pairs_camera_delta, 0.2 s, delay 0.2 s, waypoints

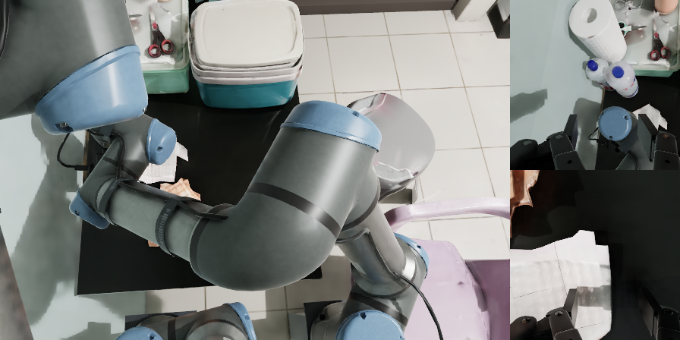R -304 -24 1010, -2 33 94, -100 -6 0, 56. L -246 -202 506, -39 -8 92, 92 -9 38, 56. Camera 972, 3 -33 -94

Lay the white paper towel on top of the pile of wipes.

R: position x=+1 y=+1 z=+1 rotation rx=+0.0 ry=+0.2 rz=+0.3 grip=-56 | L: position x=+0 y=+0 z=+0 rotation rx=-0.2 ry=+0.0 rz=+0.0 grip=-1
